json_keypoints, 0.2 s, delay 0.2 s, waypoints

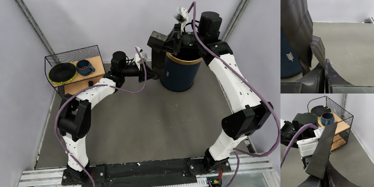R 405 -68 435, 25 97 -6, 97 -25 -2, 3. L 392 -70 267, -2 -100 -2, -100 2 3, 3. Camera -98 39 858, 55 -4 -84, -7 -100 0
{"right": {"points": [375.2, -184.2, 442.9, 393.7, -65.3, 435.7, 415.9, -71.1, 435.1]}, "left": {"points": [394.0, 50.2, 269.8, 380.3, -69.6, 267.8, 403.5, -70.0, 267.1]}}

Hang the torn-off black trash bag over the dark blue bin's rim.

{"right": {"points": [375.5, -184.3, 443.6, 395.4, -65.8, 435.7, 414.7, -70.8, 435.3]}, "left": {"points": [395.8, 49.3, 247.4, 383.2, -70.5, 246.0, 403.2, -70.9, 245.1]}}
